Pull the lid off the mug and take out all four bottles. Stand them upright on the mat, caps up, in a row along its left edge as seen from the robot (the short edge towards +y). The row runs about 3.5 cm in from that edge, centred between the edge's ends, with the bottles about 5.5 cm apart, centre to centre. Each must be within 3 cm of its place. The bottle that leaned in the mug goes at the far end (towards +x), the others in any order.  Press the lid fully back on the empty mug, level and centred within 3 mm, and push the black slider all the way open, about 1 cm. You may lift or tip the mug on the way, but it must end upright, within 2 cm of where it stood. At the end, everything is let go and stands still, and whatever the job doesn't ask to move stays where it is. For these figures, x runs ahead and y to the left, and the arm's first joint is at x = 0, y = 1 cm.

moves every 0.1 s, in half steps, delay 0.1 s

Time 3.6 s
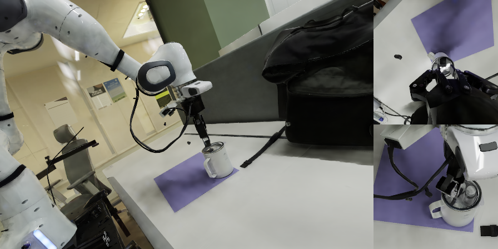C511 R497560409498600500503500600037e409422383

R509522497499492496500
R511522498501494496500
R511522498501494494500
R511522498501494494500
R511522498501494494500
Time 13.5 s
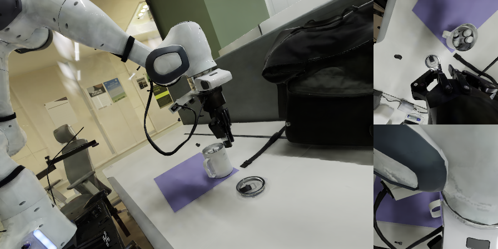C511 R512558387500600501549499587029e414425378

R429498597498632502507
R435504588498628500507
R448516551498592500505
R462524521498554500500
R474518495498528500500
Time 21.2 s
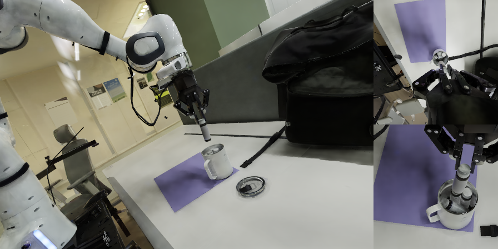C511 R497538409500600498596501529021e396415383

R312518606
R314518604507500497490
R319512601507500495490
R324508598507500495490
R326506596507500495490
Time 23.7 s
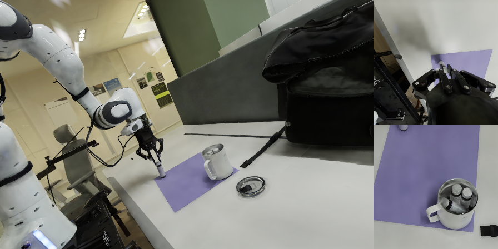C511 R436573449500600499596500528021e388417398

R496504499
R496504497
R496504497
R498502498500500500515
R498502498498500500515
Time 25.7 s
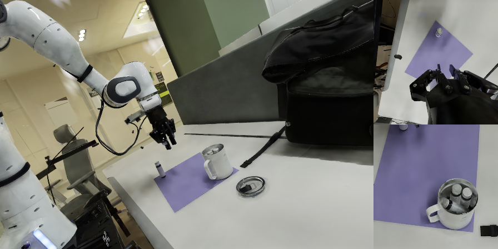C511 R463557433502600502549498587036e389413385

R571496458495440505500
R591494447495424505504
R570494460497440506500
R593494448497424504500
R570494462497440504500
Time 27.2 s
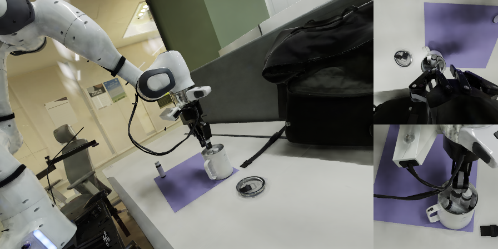C511 R495564414500600501460499592040e410423385

R500488498
R497490495
R497492495
R497492495
R497494495
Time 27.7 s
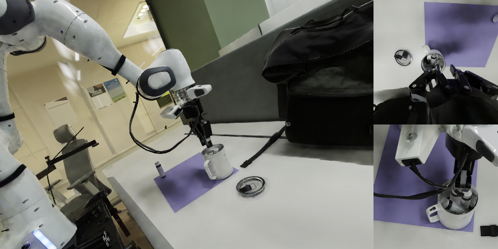C511 R496563414500600501460499592040e410423385

R497496495
R499498496
R496500497
hold
hold
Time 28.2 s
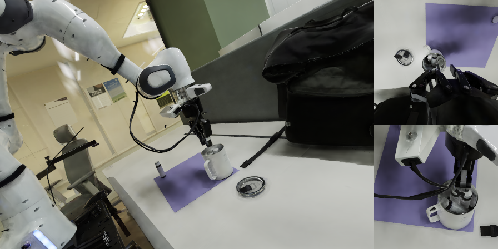C511 R496562414500600500459500591040e409423385

hold
hold
hold
hold
hold
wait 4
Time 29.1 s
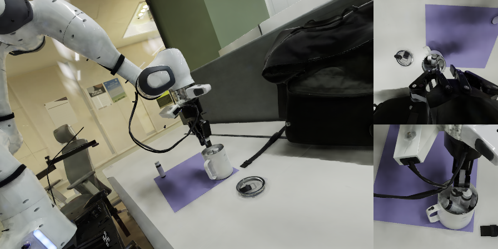C511 R495562414499600500459500591040e409423385

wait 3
R499500492500484500500
R495500483500470500500
R497500483500472500500
R499500486502482500500
R501498492502488498500
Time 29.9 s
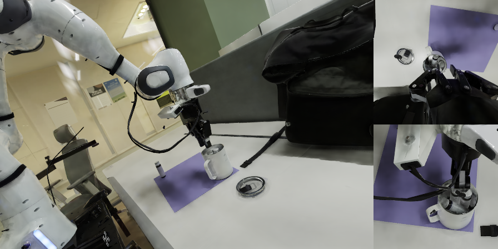C511 R495562412499600499452501588040e409422384

R502500498502492498500
R502500500502494498500
R502500500504494499500
hold
hold
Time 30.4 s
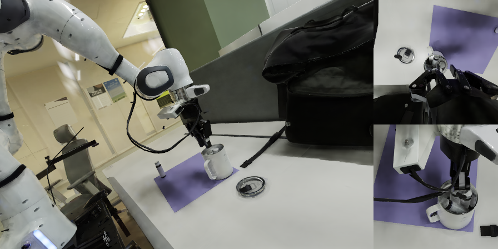C511 R495562412500600499449501586040e408422384

hold
hold
R499500504
R499510506
R501518504
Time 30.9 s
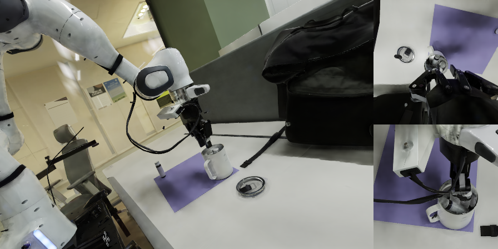C511 R495562411500600500448500585040e409422383

R502528502
R504536503
R504542501
R506546501
R508546501
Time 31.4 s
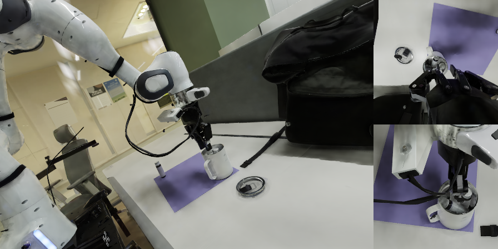C511 R494565412500600500448500585040e410423383

R508546501
R509536504
R509526504
R511518504
R511512504
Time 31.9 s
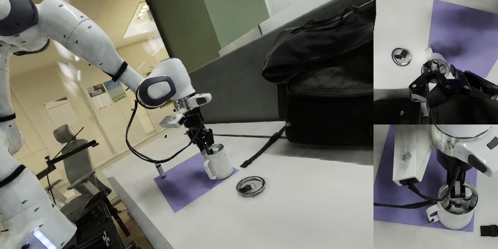C511 R493570411500600500448500585040e412425384

R511512504
R511512504
R511512504
R511510504
R510506502
R506504501
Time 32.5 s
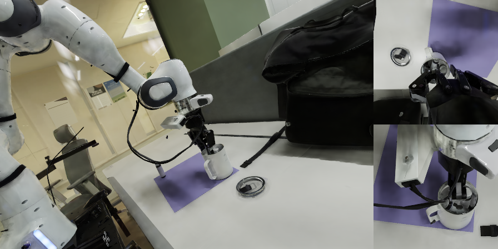C511 R494571412500600500448500585040e413426385

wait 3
R498496500
R498496500
R498496500
R496496499
R496498499
R496498499
R496498499
R496498499
R496498499
R496498499
R496498499
R496498497
R496498499498498502460
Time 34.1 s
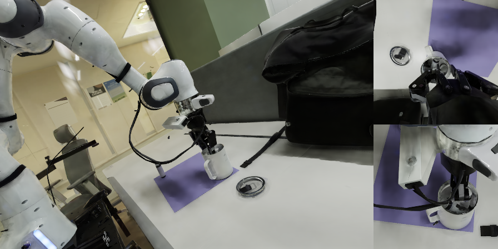C511 R495572412500600501448500585040e414426385

R496498499498498502460
R498498500498498502464
R500496498498498500474
R500498498498498500475
R500498498498500500475
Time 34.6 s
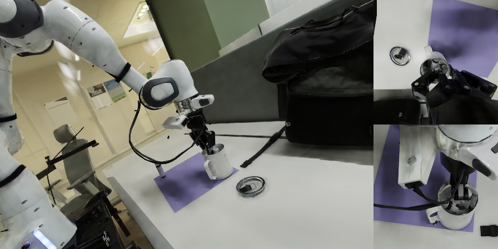C511 R495572412500600500448500585025e414426385

R500498498498500500475
hold
hold
hold
hold
R500484500
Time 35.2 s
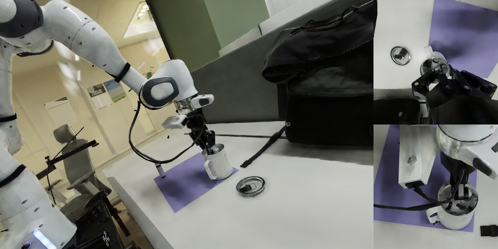C511 R495571412500600500447500585024e413426385

R500468500
R497446506507504505490
R496426509512504510490
R492420521530510528490
R491418529547514543490
R494424535559516554490
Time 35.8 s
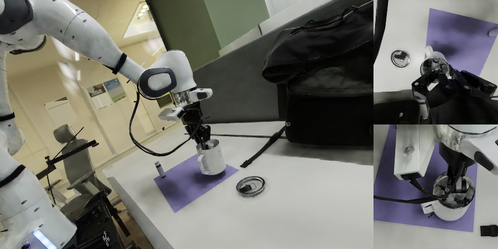C511 R491563413489599505451490586024e411423382

R499432538565518557490
R502440543569520557490
R505448550568520559490
R508454554570520560490
R510456555570520560490
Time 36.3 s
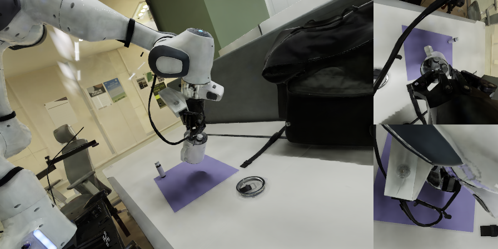C511 R484549417456579543475444579024e417426372

R512454555570522562490
R513452551570522562490
R516454546565522557490
R519454542560522552490
R525468531542516536490
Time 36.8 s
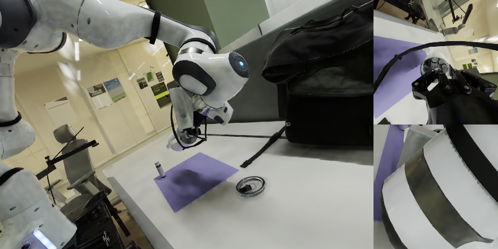C511 R480540424440536571511415552024e429439363

R528478523527512521490
R531482518514508511490
R530480516509508506490
R533494506494502489490
R537512497478498474490
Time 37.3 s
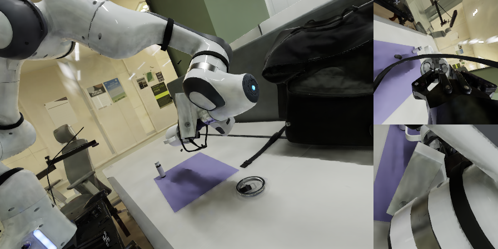C511 R480538427439521576521412542024e433445360

R539534485460492454490
R535548478444486439490
R531552475436484429490
R524550470434482425490
R517550464434480425490
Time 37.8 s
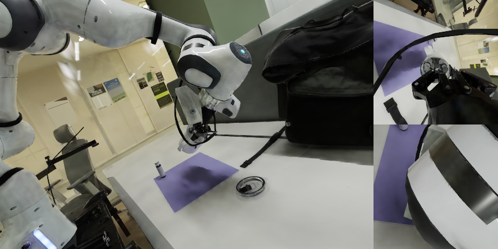C511 R489546424446557561493424565024e429438366

R512550457434480425490
R511552451434480425490
R511552449434482425490
R511550449438482430490
R511548453443482433490
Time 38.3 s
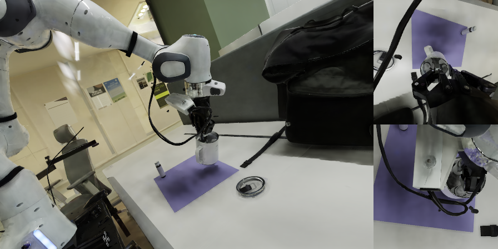C511 R494558419476595521457470585024e416427379

R506548465462488452490
R502548476481492470490
R504538480493496484490
R512532480498498489490
R517528485500498490490
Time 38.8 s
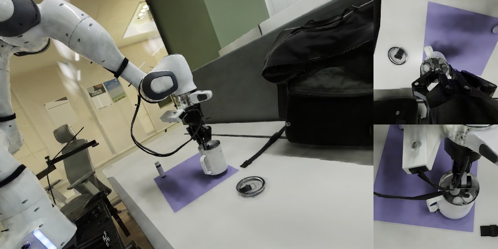C511 R493568416495600500448497586024e412425386

R516526491500496490490
R513520494499496492490
R513512496499496492490
R513510496499496492490
R513510496499496492490
